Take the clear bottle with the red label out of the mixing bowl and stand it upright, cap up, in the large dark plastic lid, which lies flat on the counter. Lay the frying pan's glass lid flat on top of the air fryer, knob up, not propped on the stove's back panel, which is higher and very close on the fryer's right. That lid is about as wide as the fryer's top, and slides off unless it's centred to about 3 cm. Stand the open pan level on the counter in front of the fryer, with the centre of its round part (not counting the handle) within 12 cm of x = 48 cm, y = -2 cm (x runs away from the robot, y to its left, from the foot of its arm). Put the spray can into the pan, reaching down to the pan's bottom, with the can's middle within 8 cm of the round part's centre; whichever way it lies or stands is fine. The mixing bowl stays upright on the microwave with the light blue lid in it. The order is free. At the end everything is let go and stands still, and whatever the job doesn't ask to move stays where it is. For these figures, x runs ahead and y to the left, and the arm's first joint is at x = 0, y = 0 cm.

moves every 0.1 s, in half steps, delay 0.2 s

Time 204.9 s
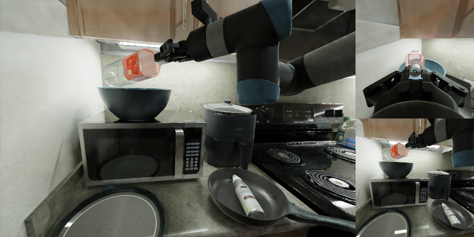C513 R488475360416514553553500585028

R433534322486428462490
R429568343479442445490
R424602384474466428490
R421628420471486415490
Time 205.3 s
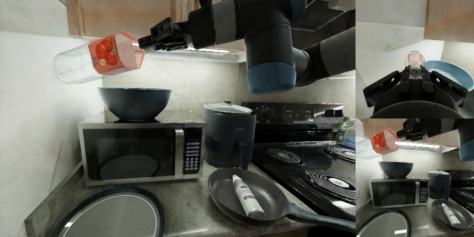C513 R480476339406524523524499597028

R424646453473506405490
R426656477473518398490
R426658495476524394490
R428658506477526392490
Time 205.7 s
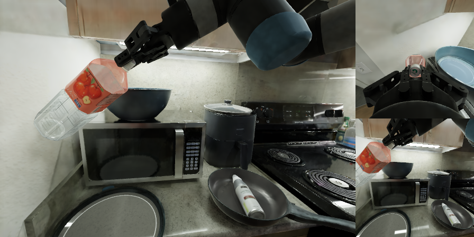C513 R469493331423563515522504597028

R424648512477522392490
R421638514476518394490
R422618516475510402490
R425600514474504412490
